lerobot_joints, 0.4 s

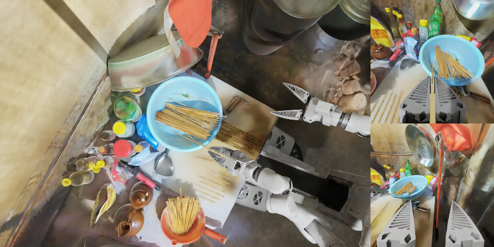R joints -144 4 10 -166 5 -25 6, 351 -266 221, 92 -1 -39, 0 -100 2, 119. L joints 76 -10 19 -135 -46 79 63, 515 44 145, 72 -6 -69, 1 -100 9, 12. Camera 640 61 1379, 3 -6 -100, -92 -40 0
{"right_j1.pos": -144.0, "right_j2.pos": 3.7, "right_j3.pos": 9.5, "right_j4.pos": -166.1, "right_j5.pos": 4.6, "right_j6.pos": -24.8, "right_j7.pos": 5.8, "right_grip.pos": 99, "left_j1.pos": 75.8, "left_j2.pos": -10.1, "left_j3.pos": 19.0, "left_j4.pos": -135.2, "left_j5.pos": -46.1, "left_j6.pos": 79.3, "left_j7.pos": 63.4, "left_grip.pos": 10}

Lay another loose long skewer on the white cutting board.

{"right_j1.pos": -144.0, "right_j2.pos": 3.7, "right_j3.pos": 9.5, "right_j4.pos": -166.1, "right_j5.pos": 4.6, "right_j6.pos": -24.8, "right_j7.pos": 5.8, "right_grip.pos": 99, "left_j1.pos": 75.9, "left_j2.pos": -9.2, "left_j3.pos": 19.6, "left_j4.pos": -132.3, "left_j5.pos": -39.9, "left_j6.pos": 76.2, "left_j7.pos": 56.7, "left_grip.pos": 12}
